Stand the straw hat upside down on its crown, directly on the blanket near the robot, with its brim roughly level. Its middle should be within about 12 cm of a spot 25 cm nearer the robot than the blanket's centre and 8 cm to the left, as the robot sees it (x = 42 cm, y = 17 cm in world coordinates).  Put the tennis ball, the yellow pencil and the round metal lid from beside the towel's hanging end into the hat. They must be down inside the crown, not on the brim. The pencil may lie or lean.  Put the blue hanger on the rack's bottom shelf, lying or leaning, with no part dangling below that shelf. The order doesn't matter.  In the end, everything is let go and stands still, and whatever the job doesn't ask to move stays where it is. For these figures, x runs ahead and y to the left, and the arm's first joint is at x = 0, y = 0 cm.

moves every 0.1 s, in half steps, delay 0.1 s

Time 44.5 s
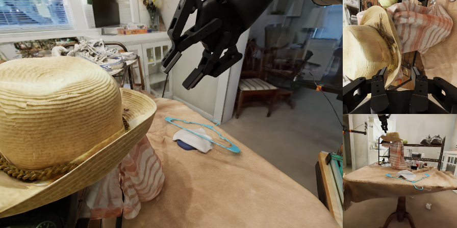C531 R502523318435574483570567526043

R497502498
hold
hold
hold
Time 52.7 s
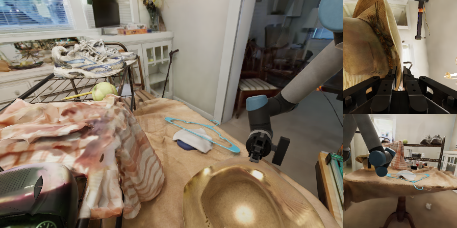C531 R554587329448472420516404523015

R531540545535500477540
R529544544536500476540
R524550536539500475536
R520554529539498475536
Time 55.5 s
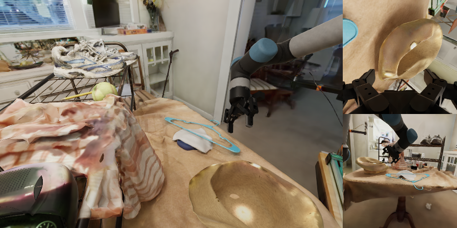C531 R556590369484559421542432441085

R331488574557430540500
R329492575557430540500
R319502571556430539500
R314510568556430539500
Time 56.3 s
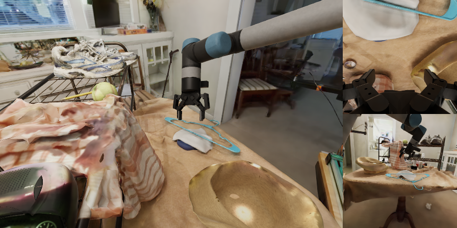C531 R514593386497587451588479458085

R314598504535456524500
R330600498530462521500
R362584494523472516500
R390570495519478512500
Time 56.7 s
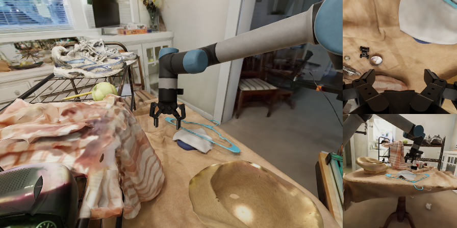C531 R489605387495594465597496475085

R426546494512486507500
R455528496508490505500
R476514497505494503500
R487506499
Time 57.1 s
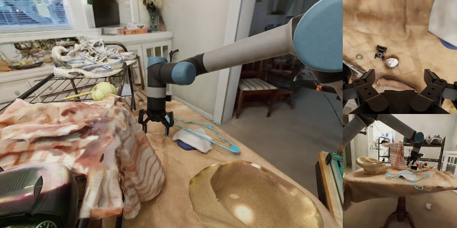C531 R481611387494595469598500480085

R494502499
R496500500
hold
hold
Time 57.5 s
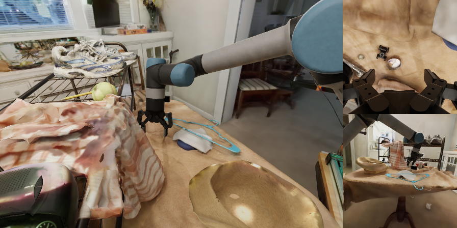C531 R480611387494595470598501481085

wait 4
R494518491498508499469
R486536482498516499469
R477558472498524499469
R470574465498530499490
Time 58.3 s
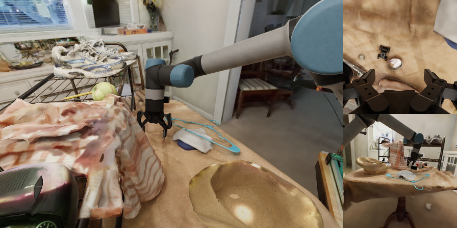C531 R479613386493595470598500479077

R473578464500528500484
R474578465500524500500
R481568470500518500500
R487560475500512500500
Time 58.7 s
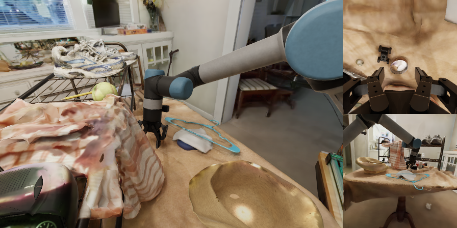C531 R475621382490595471595500468054

R493544481500506500500
R496530488
R500518493
R500510496
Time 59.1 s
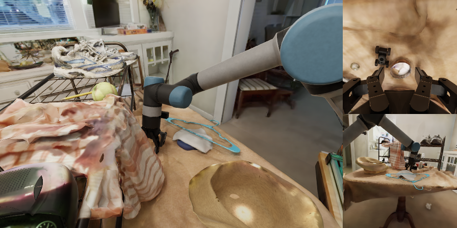C531 R474627380489595472594501465054

R502506497
R502504497
R501504498
hold
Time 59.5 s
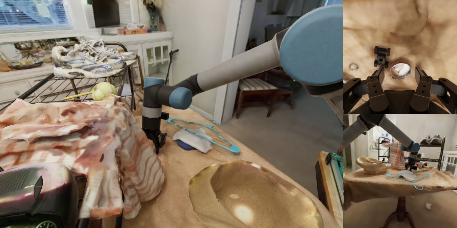C531 R474627380489595472594500465054

hold
hold
hold
R500500500500500500460
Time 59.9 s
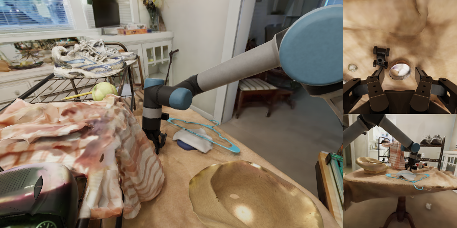C531 R474628380489595471594500465054

R500500500500500500460
R500500500500500500460
hold
R503474507500500500460
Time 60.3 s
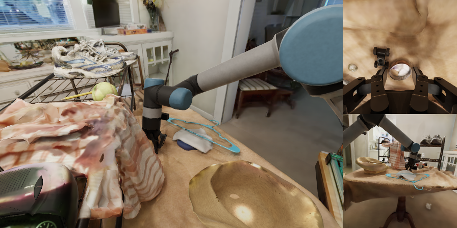C531 R474628380489595471594500465044

R508450514500500500460
R519404523500500500460
R529362532
R546326528500502500490
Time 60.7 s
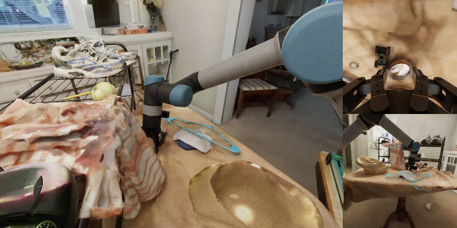C531 R475624381489595471594500465043

R562302525
R591316486502508501490
R616338450502512501490
R636384406502518501490
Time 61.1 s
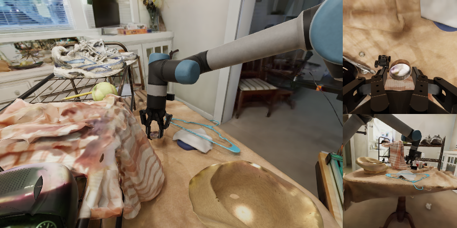C531 R483601382489595471593499463043

R649424374502522501490
R655454353502524501490
R659474342502524501490
R659482335501526503490
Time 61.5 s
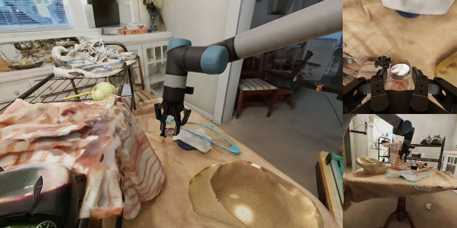C531 R499593369487595472590499456043

R660488333501526503490
R659490331501526503490
R659490331502526501490
R658496332502526501490
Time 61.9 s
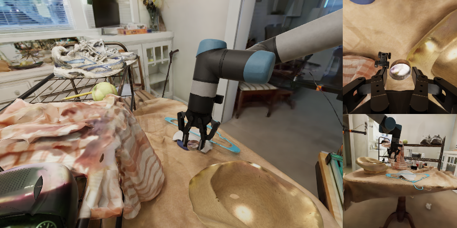C531 R518591349484595474584499446043

R657500334502524501490
R637536355502522501490
R619572376500518500490
R583608415500512500490
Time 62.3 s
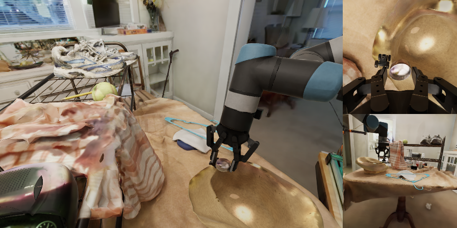C531 R536592329481595476579500438043

R553634446500508500490
R531642470
R517644484
R509626494
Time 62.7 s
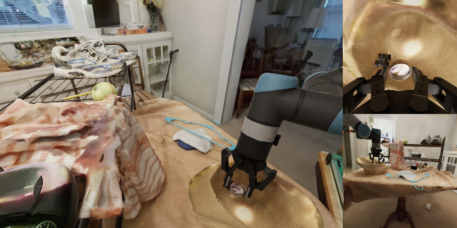C531 R544607321480595476576499435043

R505606496
R503574499
R503546499
R503524499
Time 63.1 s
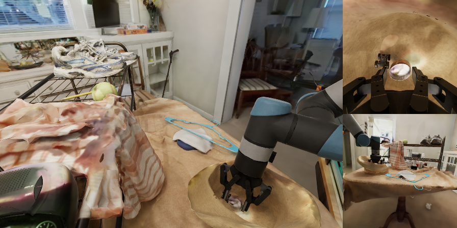C531 R544620321480595476576500435044

R503514499500500500460
R503508499500500500460
R503506499500500500460
R504504500
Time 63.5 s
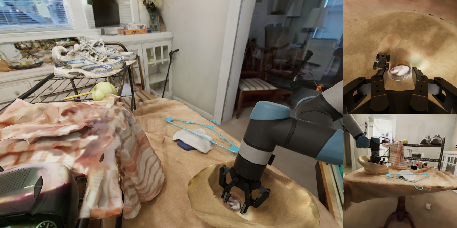C531 R544622321479595477576500435043

R504504500
R504504500
R504504500
R504502500
R504502500
R504502500
R504502500
R504502500
R504482500
R504460500
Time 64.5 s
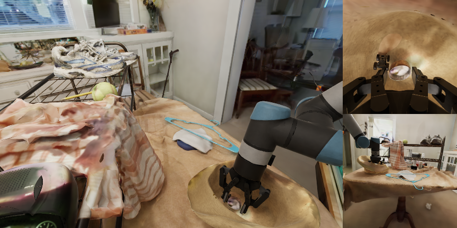C531 R544622321479595477576501435043

R504424500
R502392501
R501360503
R500338504
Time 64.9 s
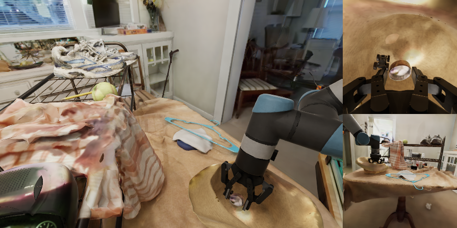C531 R545616320480595476576500435043

R485328521502498501490
R471326539502496501490
R442358575502490501490
R417392604502486501490
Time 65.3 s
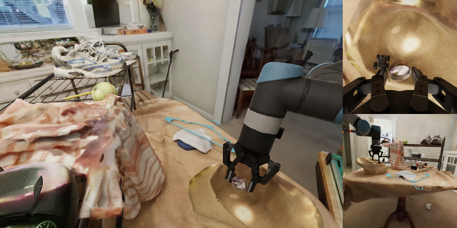C531 R543597322480595476576499435043

R397430629502482501490
R382460645502480501490
R375480656500478500490
R372492661500478500490
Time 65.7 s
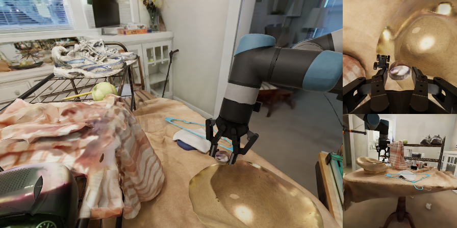C531 R532587336482595475580500440043

R371498662500478500490
R371500662502478501490
R372508661502478501490
R374516657502478501490
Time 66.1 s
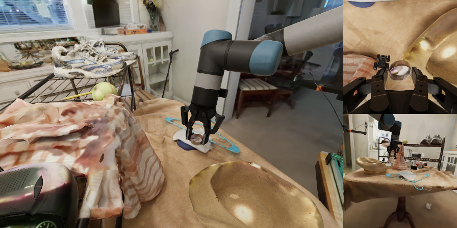C531 R516586354484595473586499448043

R380534652500480500490
R384548645500482500490
R396566633500484500490
R402580623500484500490
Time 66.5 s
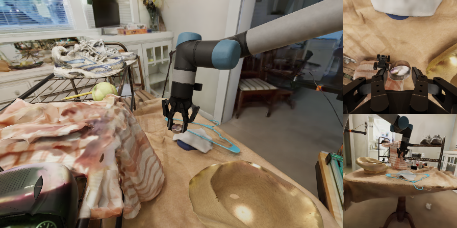C531 R501590372487595472590500456043

R415596610502486501490
R422606600502488501490
R436608585502490501490
R445608574502492501490
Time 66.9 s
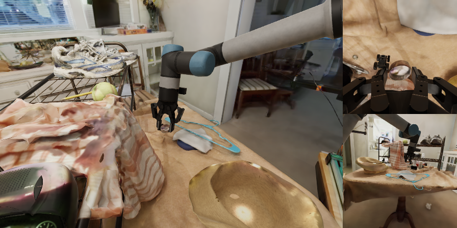C531 R490601385488595471592500461043

R456592560500494500490
R466576547
R477552533
R486530522
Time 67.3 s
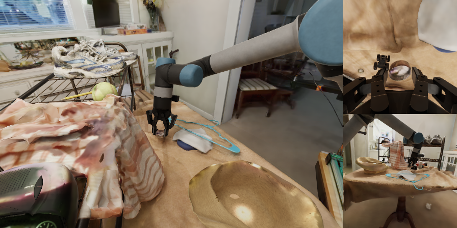C531 R484614393489595470593499464043

R493516515
R496506510
R497500508
R500498504
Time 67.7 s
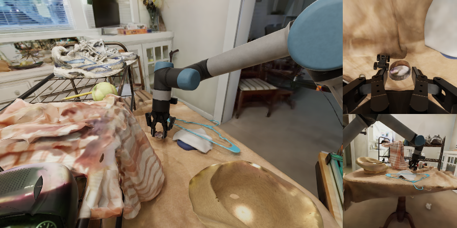C531 R483616394489595470593499464043

R501496503
R502496501
R501496498
R501496498
R501496498
R501496498
R501496498
R501498498
R501498498
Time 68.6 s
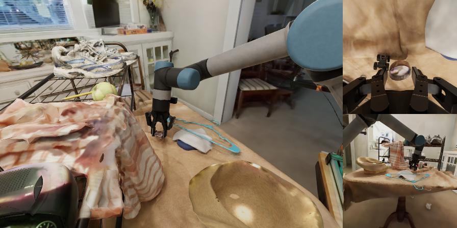C531 R483616395489595471593500464043

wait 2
R491510488
R483518478
R477528469
R474536465
R476540464
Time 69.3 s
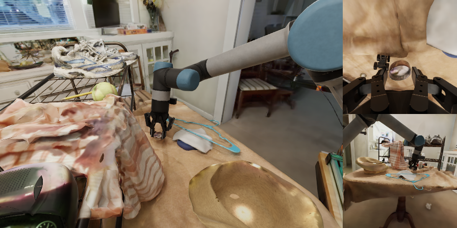C531 R482617393489595471593500464043

R479542466
R479538466
R480532464
R478528463
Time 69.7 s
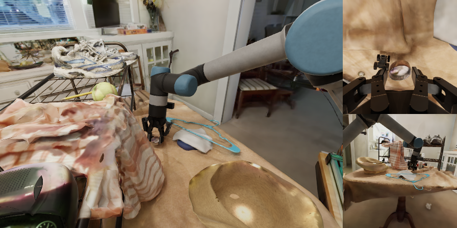C531 R479620389489595471593500464043

R478526463
R478526463
R478526463
R480528464
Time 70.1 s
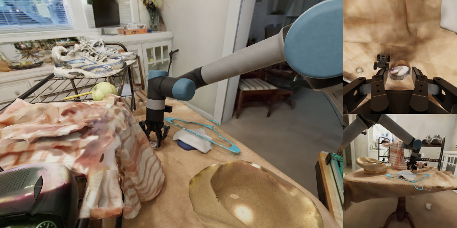C531 R477622385489595471593500464043

R481528467
R484530469
R485530472
R489528479
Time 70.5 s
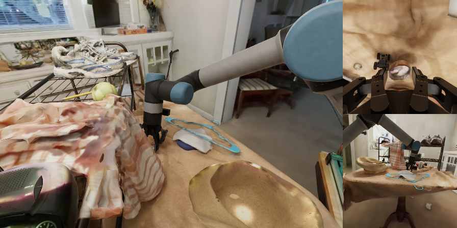C531 R475624382489595471593500464043

R495526485
R498522492
R499516494
R499514494
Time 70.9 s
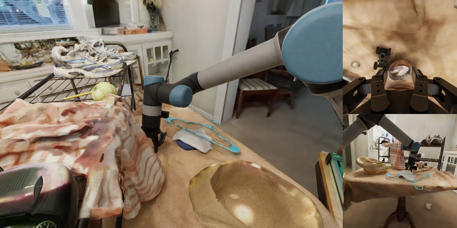C531 R474625380489595471593500464043

R499512497
R499510497
R499508497
R498504499
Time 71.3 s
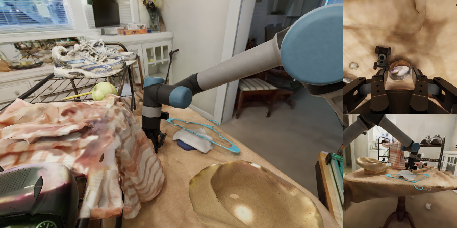C531 R474627379489595471593500464043

hold
hold
hold
R499496502
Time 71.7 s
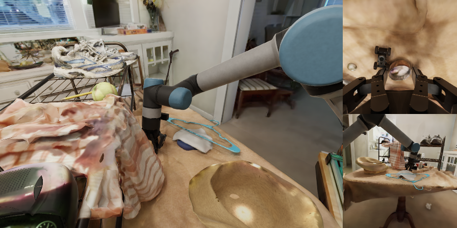C531 R474627379489595471593499464043

R499496502
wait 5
R502498501502498501514
R502498501502498501512
R502498501502494501512
R502498501502488501512
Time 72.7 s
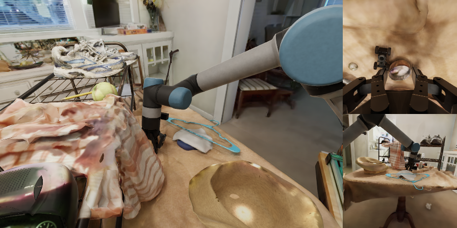C531 R474627379489595471593500464045

R502500501501482503509
R502500501501478503500
R500502500501474503500
R502504501501474503500
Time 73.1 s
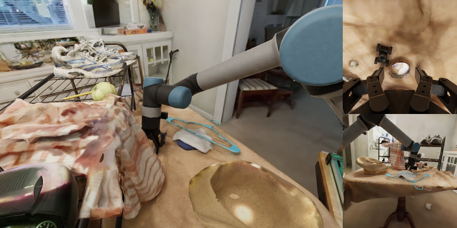C531 R474627380490595471595501470054

R503506499499472502500
R503508499499472502500
R503508499499472502500
R503510499499472502500
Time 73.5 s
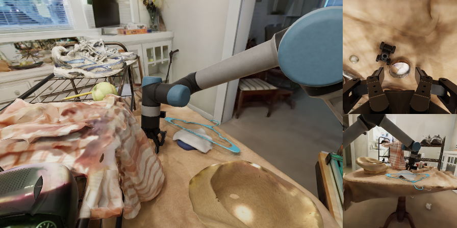C531 R474626380492595470598503481054

R501510498501472503500
R501510498501472503500
R501510498501472503500
R501510498501472503500
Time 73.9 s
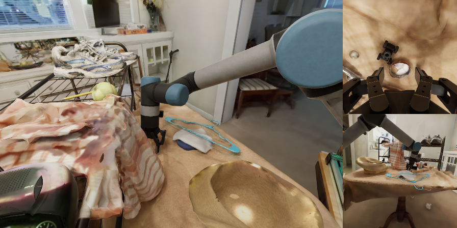C531 R474626380494595469600504494054

R503510499499474502500
R503510499500476500500
R501510498500484500500
R502510497500488500500
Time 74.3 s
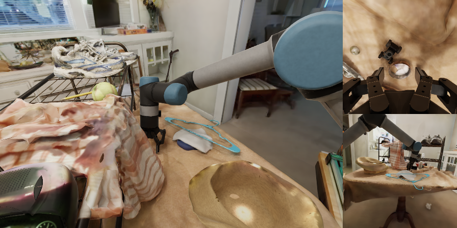C531 R474626380496595469600505505054

R502508497500494500500
R502508497
R501508498
R501508498
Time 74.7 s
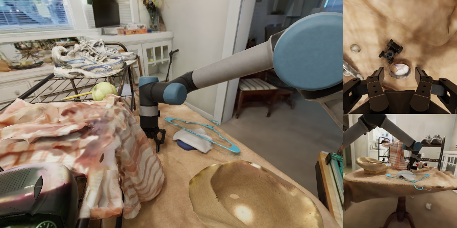C531 R474627380497595469600506507054

R501508498
R501506498
hold
hold
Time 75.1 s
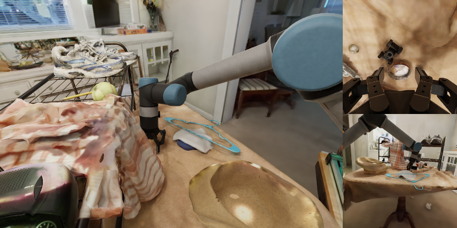C531 R474627380497595469600506507054

hold
hold
hold
R500498500500500500460
R500498500500500500460
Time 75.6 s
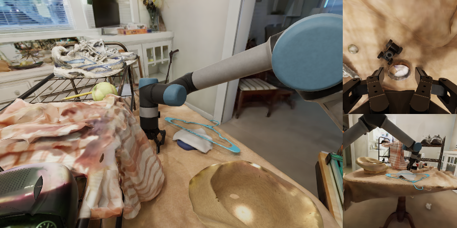C531 R474628380497595469600505507054

R500498500500500500460
hold
R516478505500500500460
R531458507500500500460
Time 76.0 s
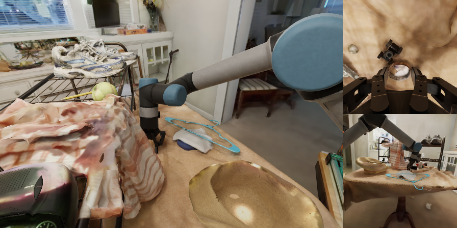C531 R474628380497595469600505507041

R556424516500502500460
R577396524500504500490
R583356533500514500490
R582326539500522500490
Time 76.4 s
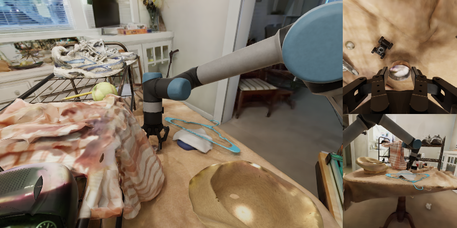C531 R481619381497595469600505506041

R594318511499534497490
R605320483499542497490
R620362431499548497490
R632402389499550497490
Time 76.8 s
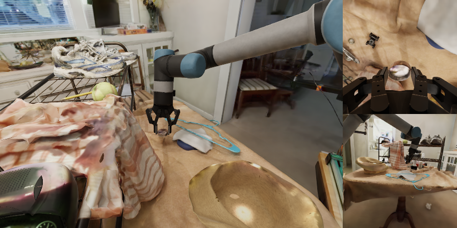C531 R491601383495595469600504494041

R641440357499550497490
R645466338499550497490
R647482328499550497490
R647488323499550497490
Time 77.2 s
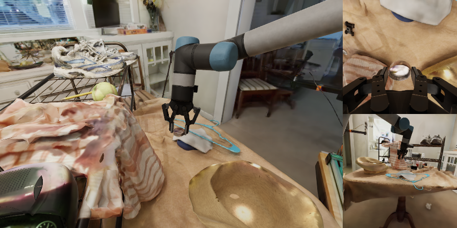C531 R507592367490595470596502474041

R648492319498550499490
R648494319500550500490
R648498319500548500490
R647502320501548498490
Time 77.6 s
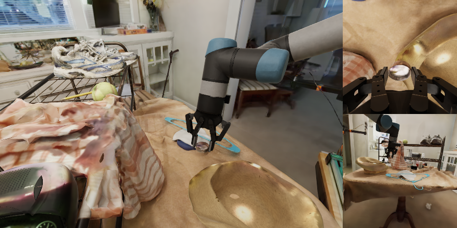C531 R525591346485595472589501454041

R629538342501542498490
R610574364499536497490
R577610406500526500490
R550636439500516500490
